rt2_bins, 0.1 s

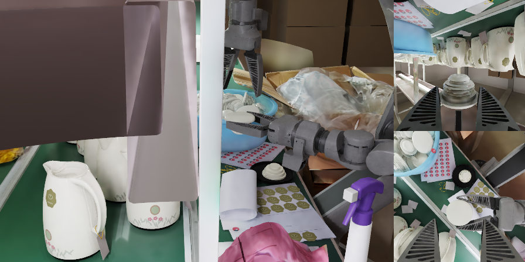R 392 -43 317, 0 0 -100, -74 67 0, 97. L 390 -41 226, 74 -67 -1, 67 74 0, 87. Camera 577 1222 714, -5 -92 -38, -100 5 0

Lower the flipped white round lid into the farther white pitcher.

0 128 129 123 128 128 128 46 128 128 128 128 128 128 140
